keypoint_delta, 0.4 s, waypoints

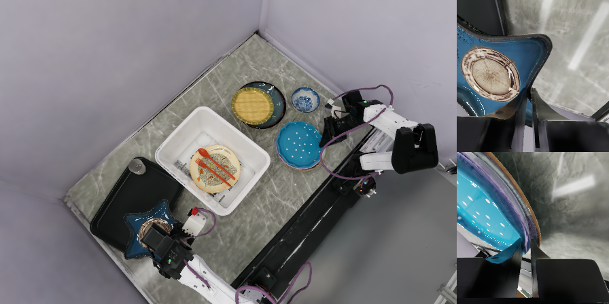R 389 1081 384, -54 83 -9, 82 55 14, 12. L -177 953 -7, -8 95 30, 82 23 -53, 8. Camera 1119, 0 95 30, 100 0 0

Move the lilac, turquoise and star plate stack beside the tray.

R504488500504502500484490496 L500500500493498504507502496
